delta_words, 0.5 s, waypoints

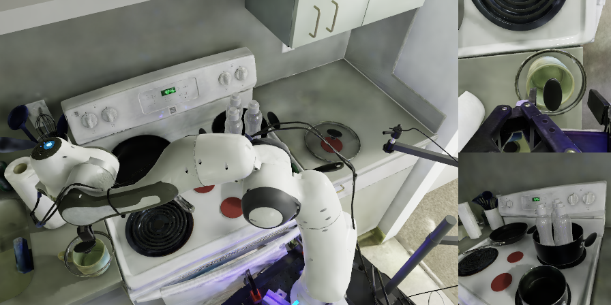R -395 945 515, 0 100 -2, 33 -2 -95, 64. Camera 1147, 0 76 65, 100 0 0

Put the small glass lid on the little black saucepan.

R left 27 up 5 near 4 tipaway 1 ccw 3 open 1
